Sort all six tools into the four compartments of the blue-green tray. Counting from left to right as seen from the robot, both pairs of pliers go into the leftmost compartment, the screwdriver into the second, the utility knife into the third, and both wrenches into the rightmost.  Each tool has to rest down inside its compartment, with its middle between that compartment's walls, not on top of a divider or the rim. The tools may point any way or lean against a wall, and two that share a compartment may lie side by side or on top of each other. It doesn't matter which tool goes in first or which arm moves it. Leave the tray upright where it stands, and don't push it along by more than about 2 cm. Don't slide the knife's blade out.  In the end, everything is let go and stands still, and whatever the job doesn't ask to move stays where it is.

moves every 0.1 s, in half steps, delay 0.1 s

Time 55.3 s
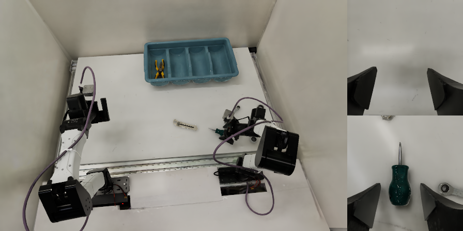C562 R561739355426558533540499592063 L412705364492568572599500512084

R498504496
hold
hold
hold
R502500500500500498460
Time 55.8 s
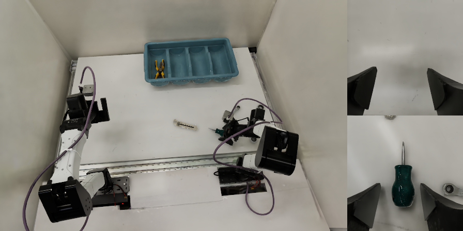C562 R560740354425558533540500592063 L412705364492568573599500512084

R502500500500500498460
R502500500500500498460
R502500500500500498467
R502500500500502498467
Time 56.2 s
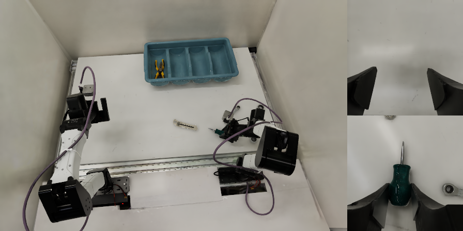C562 R560740354425558533540500592034 L412705364492568573599500512084

R502500500500500498467
R500480500
R500462498
R500434500
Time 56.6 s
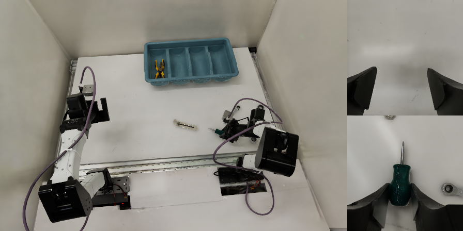C562 R560739354426559533540499592034 L412705364492568573599500512084

R502410504
R502428506
R500458498494502502490
R490482501490506503490
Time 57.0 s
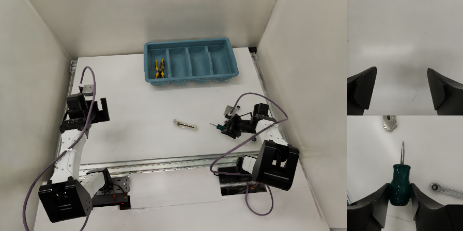C562 R561729356427558535540495592034 L412705364492568573599500512084

R483484517490510503490
R466468560496520502490
R456452601502532500490
R441434649504548500490
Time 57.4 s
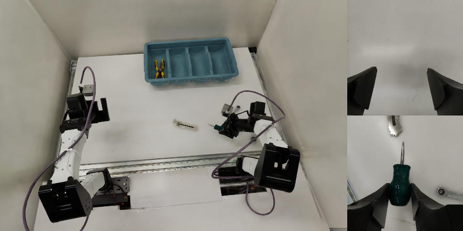C562 R556728356427560532542502591034 L412705364492568573599500512084

R434416684508562501490
R431404710510572501490
R430398718514578501490
R432398718514582503490
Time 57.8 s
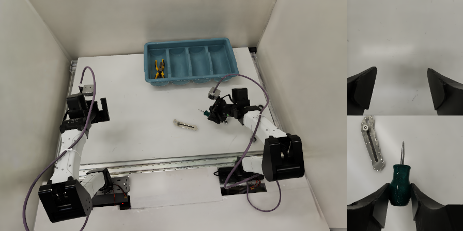C562 R543721374436564542557503582034 L412705364492568573599500512084

R432398714516582503490
R435404710516582503490
R433412706516580503490
R438432694514576503490
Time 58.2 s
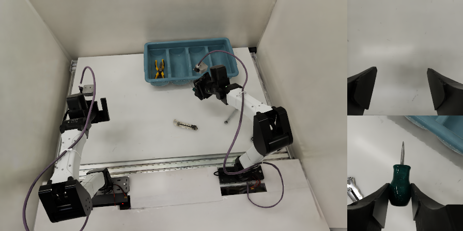C562 R529710402453564560579500561034 L412705364492568573599500512084

R443452681510574501490
R454476659508570501490
R459490646506566498490
R470500624506558498490
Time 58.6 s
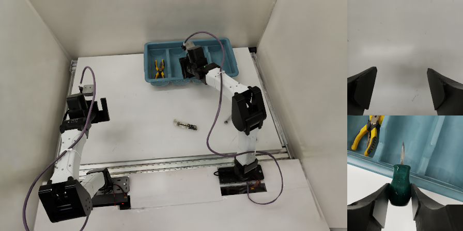C562 R515706428472563573593499537034 L412705364492568573599500512084

R475502611508552499490
R491500582508542499490
R500496560508534499490
R510486537508526499490
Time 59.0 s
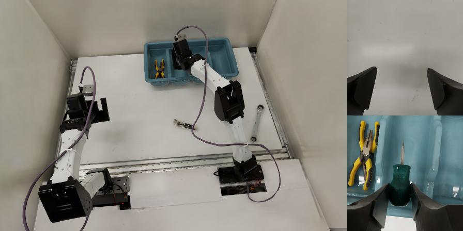C562 R508710442487563576598498518034 L412705364492568573599500512084

R512478527508518499490
R513474521510514499490
R509472521512512499490
R509476523512510499490
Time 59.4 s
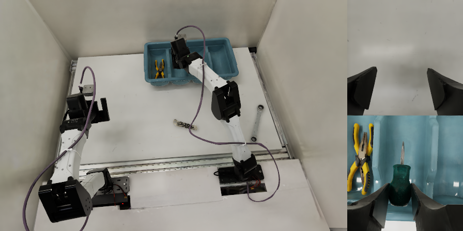C562 R509711444492565576599497513034 L412705364492568573599500512084

R507476522512508501490
R505478520510508501490
R503482516508506501490
R501488512506504502490
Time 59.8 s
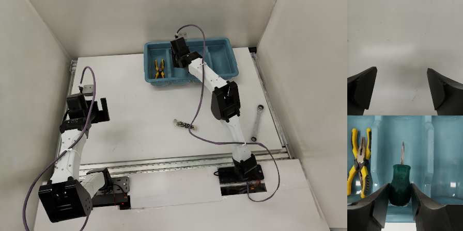C562 R509709445495562578599496510034 L412705364492568573599500512084

R500496506
hold
hold
hold
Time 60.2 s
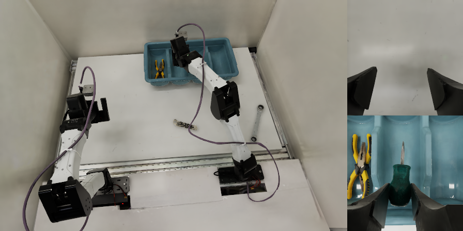C562 R510708446496561579600496508034 L412705364492568573599500512084

hold
hold
hold
R502504498
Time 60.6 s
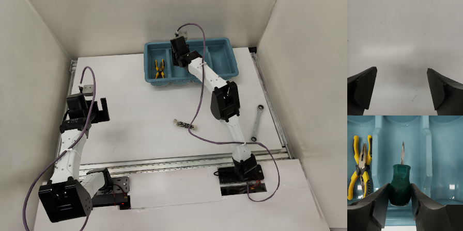C562 R509707447495560580600497508034 L412705364492568573599500512084

R496518506
R491530515
R490568525
R492598534
R496608536
R494610534
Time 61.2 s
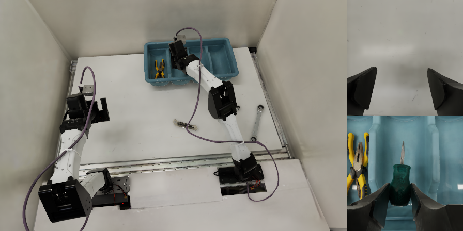C562 R508718450496561579600496508034 L412705364492568573599500512084

R498598532
R502582530
R506556524
R507536520
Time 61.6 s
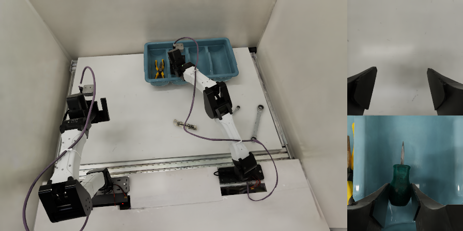C562 R506733453496562579600496508034 L412705364492568573599500512084

R507518516
R505510512
R505508508502496500514
R506508506500496500513
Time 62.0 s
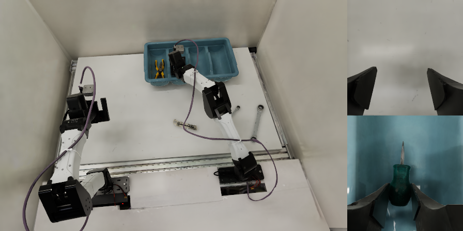C562 R506736455496560580600497508034 L412705364492568573599500512084

R506510504500496498512
R502512498
R502516496496496498500
R502518494494496498500
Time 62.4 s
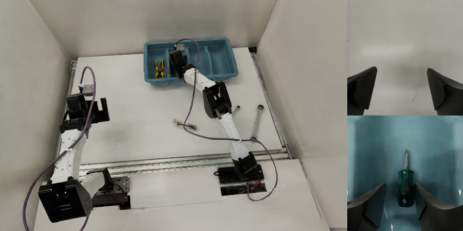C562 R507735456496558581600498507045 L412705364492568573599500512084

R502518492494496498500
R502518494494496498500
R504516494494496498500
R504514494
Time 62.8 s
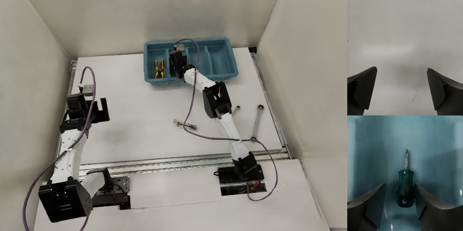C562 R507736456495559581600497508045 L412705364492568573599500512084

R504514494
R504512494
R502508496
R502504496
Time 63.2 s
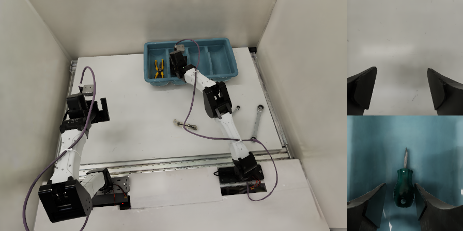C562 R507737456494560580600497509045 L412705364492568573599500512084

R500504496
hold
hold
hold
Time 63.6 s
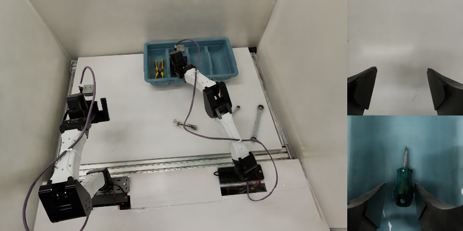C562 R507737455494561579600497509045 L412705364492568573599500512084

R498496502
R498492504
R498488504
R498488504
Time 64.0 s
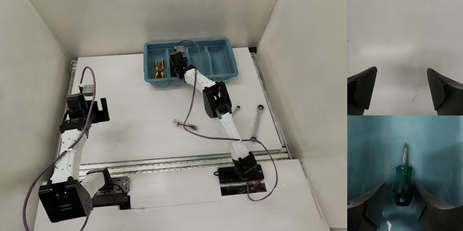C562 R508739455495562578599496510045 L412705364492568573599500512084

R498476500
R498464494
R501426478
R504388462
R508342436504498502500
R503300424508494504500
R500304404512482507514
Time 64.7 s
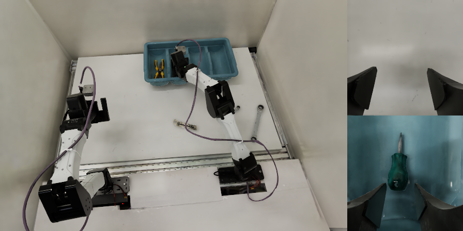C562 R510733448496565576599494510045 L412705364492568573599500512084

R499334390510470507514
R506402372504456504510
R504446374504446504500
R503478364504436504500
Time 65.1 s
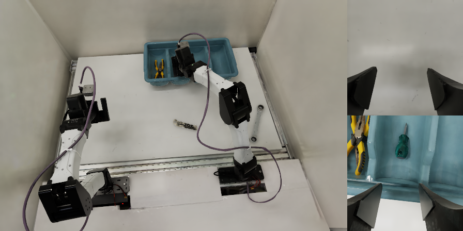C562 R513713431485565574597496523058 L412705364492568573599500512084

R499482358506426506500
R497480354509420509500
R493476351511416513500
R493486351513414513500
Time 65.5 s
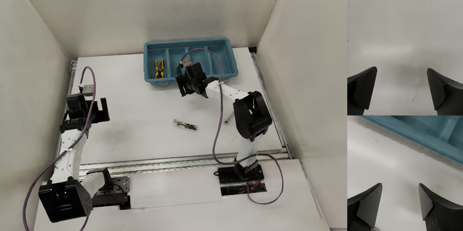C562 R517719405464571561585498553058 L412705364492568573599500512084

R497502350511414511500
R501514358511418509500
R502520368509422509500
R499514392509434511500
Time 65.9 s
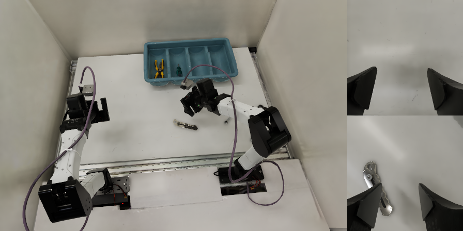C562 R520724380443571541559501581058 L412705364492568573599500512084

R498510410509444511500
R494500437509458511500
R493494457509468509500
R489484479509478509500
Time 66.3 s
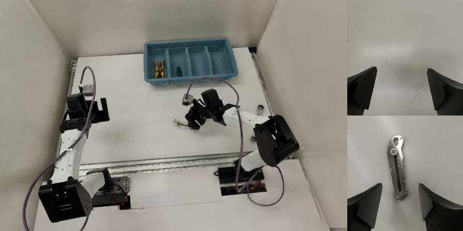C562 R521729367434570526538501593058 L412705364492568573599500512084

R491482489507486508500
R491482491505490508500
R492484494503492508500
R492484494503494508500
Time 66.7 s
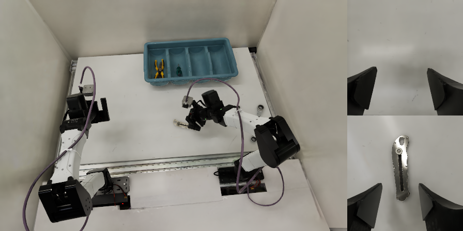C562 R521729366432569524533500595058 L412705364492568573599500512084

R492484494503494508500
R494486496504496506500
R496490500
R498494502
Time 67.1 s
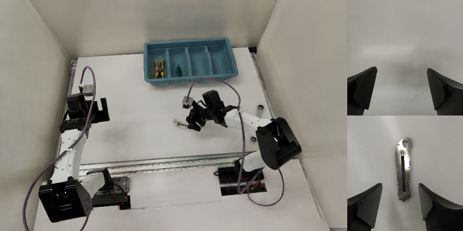C562 R520727365430567523530499595058 L412705364492568573599500512084

hold
hold
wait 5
R484526507500498500500
R469544510500494500500
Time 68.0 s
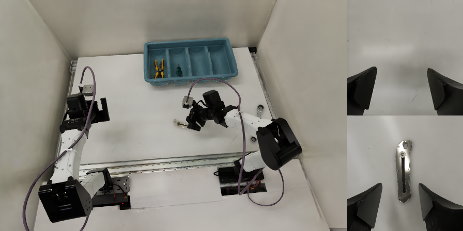C562 R520727365429566523530499595058 L412705364492568573599500512084

R459558511498492498500
R462554506498492498500
R468542502500494500500
R476530504
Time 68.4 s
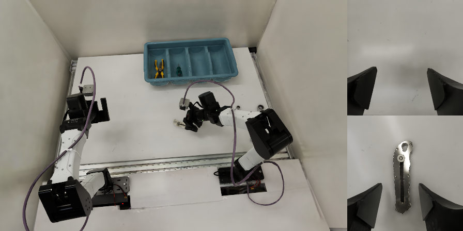C562 R517735366429568520528501596058 L412705364492568573599500512084

R484532503
R488534497
R490530497
R490528497
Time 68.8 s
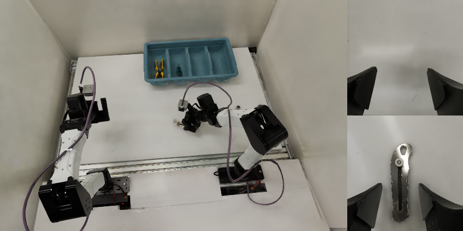C562 R515738367428567521527499596058 L412705364492568573599500512084

R488526497
R490528495
R490526493
R492520494
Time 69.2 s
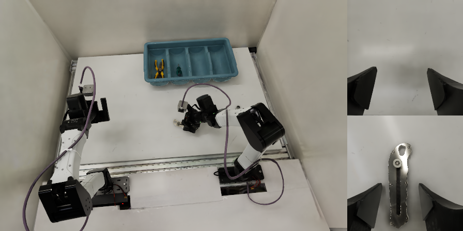C562 R515741368428566521527499596058 L412705364492568573599500512084

R493514492
R493512492
R493512492
R493512492
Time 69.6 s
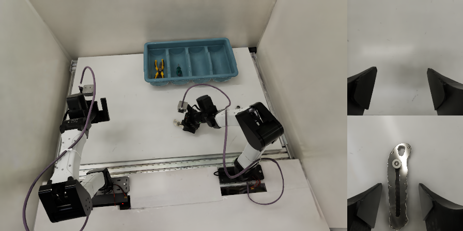C562 R514742368428566521527498596058 L412705364492568573599500512084

R497512492
R500510494
R502510494
R504510494
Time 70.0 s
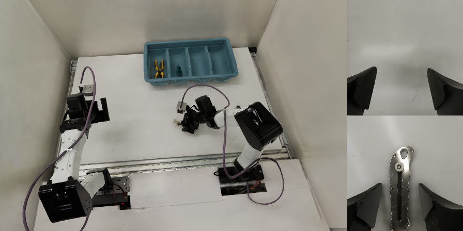C562 R513742368427565521526498597058 L412705364492568573599500512084

R504510494
R506510494
R506510494
R506510494496500496460
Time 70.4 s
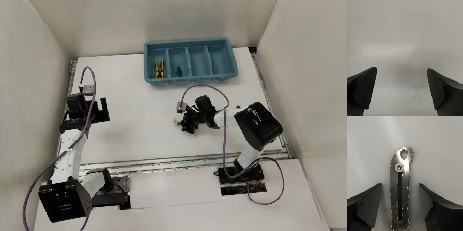C562 R513742368427565521526498597058 L412705364492568573599500512084

R506510494496500496460
R506510494496500496460
R508510495496500496471
R508510495496500496471
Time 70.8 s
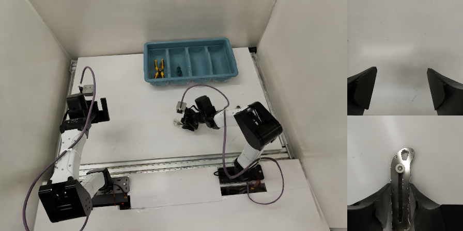C562 R513742368427565521526498597030 L412705364492568573599500512084

R508510495496500496471
R508488495
R508468495
R508440495
R506412496
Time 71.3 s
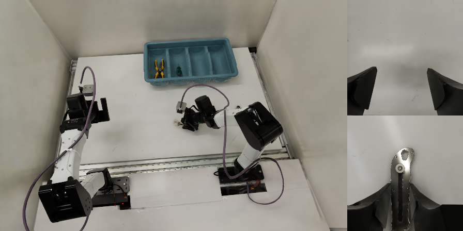C562 R514742367428567520526500596030 L412705364492568573599500512084

R498414508
R487420519511498509490
R483440523513498511490
R485452521511498509490
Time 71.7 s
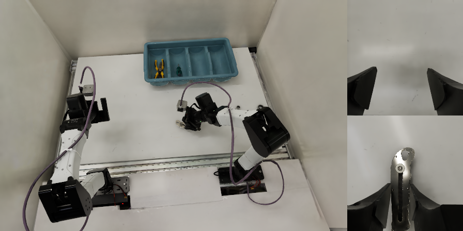C562 R516737364432571516527504596030 L412705364492568573599500512084

R480450525515498511490
R478448529517498513490
R478448531517498513490
R480456525515498511490
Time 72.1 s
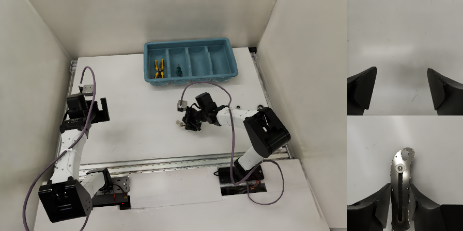C562 R516735364431571517527504596030 L412705364492568573599500512084

R488466527511502509490
R498476528506506504490
R511468553502518502490
R519452577500528502490
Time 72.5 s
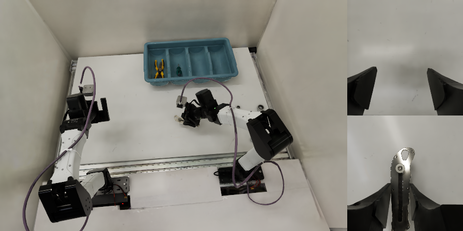C562 R513729368429567521527499596030 L412705364492568573599500512084

R535436612498544500490
R550434633494556498490
R557444642488564495490
R563458644482566493490
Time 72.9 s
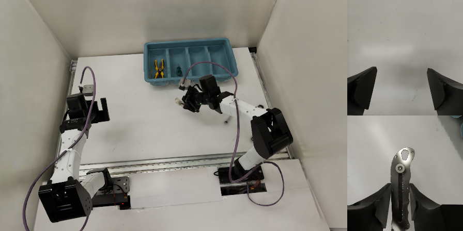C562 R515714386431561538544494590030 L412705364492568573599500512084

R567474644480570493490
R569480647480572493490
R573492651482576493490
R574500657482578495490
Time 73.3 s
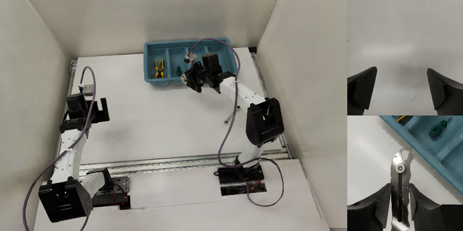C562 R521702410445561556569496572030 L412705364492568573599500512084

R578520661482578495490
R580538661484580495490
R579556647484576495490
R576568633484572495490
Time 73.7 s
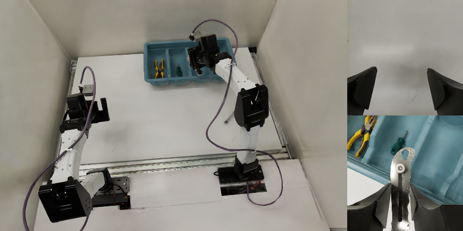C562 R527698436465562570589498546030 L412705364492568573599500512084

R569570607486562495490
R566566590486556495490
R558558558488544495490
R552548539488536495490
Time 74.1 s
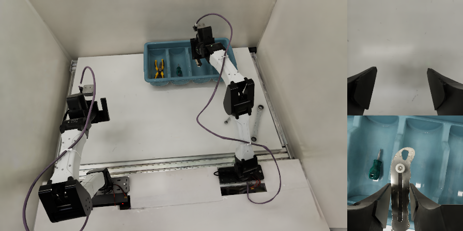C562 R531703454483564575597499522030 L412705364492568573599500512084

R545546515488526495490
R540538508490518495490
R536538502490514493490
R536536504492512494490
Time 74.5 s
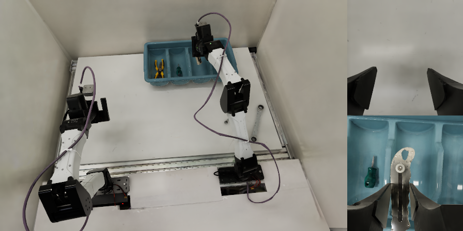C562 R533705457489565575599500515030 L412705364492568573599500512084

R534534506494512494490
R532534508494512496490
R530532506494510496490
R522528503494506496490
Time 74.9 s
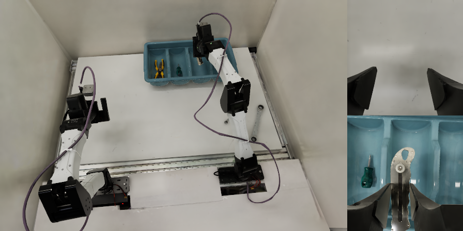C562 R535706457492566575599499512030 L412705364492568573599500512084

R510516501
hold
R492492499
R492490499
